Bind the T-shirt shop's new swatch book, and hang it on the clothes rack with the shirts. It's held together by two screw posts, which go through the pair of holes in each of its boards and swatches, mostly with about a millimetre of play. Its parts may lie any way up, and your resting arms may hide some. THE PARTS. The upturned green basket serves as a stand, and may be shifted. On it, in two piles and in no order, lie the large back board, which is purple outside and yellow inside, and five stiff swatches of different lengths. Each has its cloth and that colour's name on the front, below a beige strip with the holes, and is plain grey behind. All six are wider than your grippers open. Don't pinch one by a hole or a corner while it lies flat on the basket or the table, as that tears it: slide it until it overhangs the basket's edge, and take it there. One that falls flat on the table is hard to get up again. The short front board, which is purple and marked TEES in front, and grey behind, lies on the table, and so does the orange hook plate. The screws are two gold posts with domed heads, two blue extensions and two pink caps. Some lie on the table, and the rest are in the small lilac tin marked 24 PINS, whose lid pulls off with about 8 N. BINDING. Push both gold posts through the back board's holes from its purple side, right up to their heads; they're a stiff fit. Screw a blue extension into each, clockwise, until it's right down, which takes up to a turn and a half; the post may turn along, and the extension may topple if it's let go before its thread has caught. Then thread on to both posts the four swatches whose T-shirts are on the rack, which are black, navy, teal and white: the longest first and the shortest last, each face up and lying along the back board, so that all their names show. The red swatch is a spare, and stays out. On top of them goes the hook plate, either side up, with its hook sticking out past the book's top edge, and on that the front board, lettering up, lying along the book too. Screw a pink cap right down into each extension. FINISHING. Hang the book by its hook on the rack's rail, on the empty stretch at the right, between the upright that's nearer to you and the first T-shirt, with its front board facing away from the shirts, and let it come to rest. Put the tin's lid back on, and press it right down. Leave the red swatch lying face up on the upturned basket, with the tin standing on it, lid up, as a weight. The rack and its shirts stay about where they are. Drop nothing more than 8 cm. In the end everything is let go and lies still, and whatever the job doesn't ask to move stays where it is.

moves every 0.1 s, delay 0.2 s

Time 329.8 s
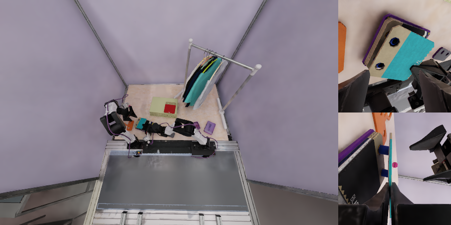C562 R429724334404524515477403508004 L410716349549586514582449527069

R505508498
R505510498
R504513499
R505514499499500497497
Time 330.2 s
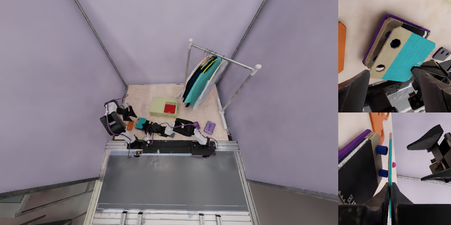C562 R429723334404523515478403507004 L410716349549586514582449527069

R505513498499500497497
R504509498
R504507498
R504507499
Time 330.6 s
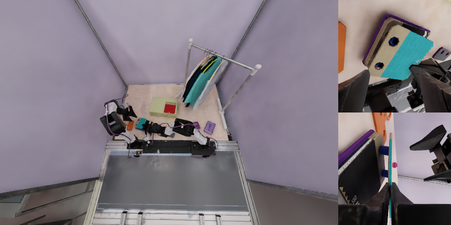C562 R429725334404523515478403508004 L410716349549586514582449527069

R504507499
R504507499
R504507499
R504507499
R504506499
R503506499
R502505499
R501505499
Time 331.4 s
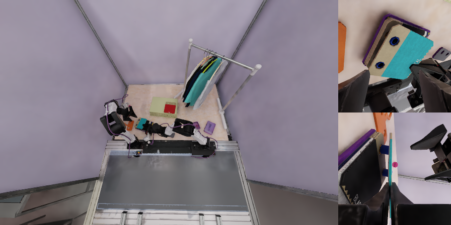C562 R429725334404523515478403508003 L410716349549586514582449527069

R501505499
R501504499
R501504499
R501504499
R501504500
R501504500
R501504500
R501504499
R501504499
R501504500
R501505501
R502506502
R501507500
R500508498
R500508498
R500508497
R501510499
R501512500
R501512501
R501512500
R501512499
R501512499
R501512499
R501512499
R501512499
R501511499
R501511500
